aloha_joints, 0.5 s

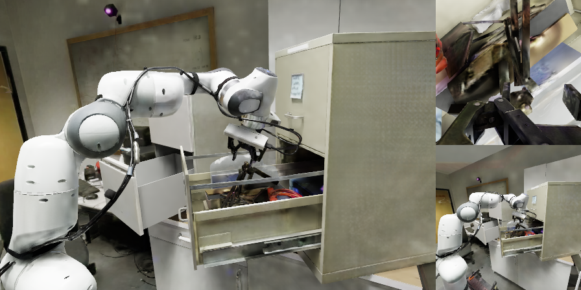R joints 0 12 -26 -85 31 96 -35, 623 -144 376, 21 37 -91, -14 93 35, 60. Camera -174 -568 662, 81 54 -24, 54 -84 -6
[0.001, 0.212, -0.460, -1.477, 0.533, 1.681, -0.603, 0.72]

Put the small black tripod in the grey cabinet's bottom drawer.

[-0.011, 0.213, -0.453, -1.476, 0.555, 1.665, -0.623, 0.72]
